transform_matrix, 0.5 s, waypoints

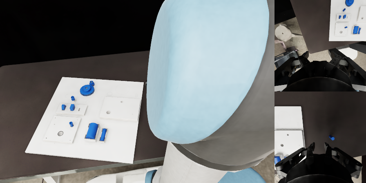R 381 -173 89, 1 0 -100, -27 -96 0, 38. L 299 430 251, 0 0 -100, -26 -96 0, 85. Camera -127 -14 708, 67 -8 -74, -15 -99 -2
right matrix: 0.964 -0.265 0.010 0.381 -0.265 -0.964 -0.002 -0.173 0.010 0.000 -1.000 0.089; gripper: 0.038
left matrix: 0.964 -0.264 0.001 0.299 -0.264 -0.964 -0.001 0.430 0.002 0.001 -1.000 0.251; gripper: 0.085

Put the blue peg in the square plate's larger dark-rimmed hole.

right matrix: 0.964 -0.265 0.013 0.382 -0.265 -0.964 -0.001 -0.236 0.012 -0.003 -1.000 0.085
left matrix: 0.964 -0.265 0.002 0.299 -0.265 -0.964 -0.001 0.430 0.002 0.001 -1.000 0.251
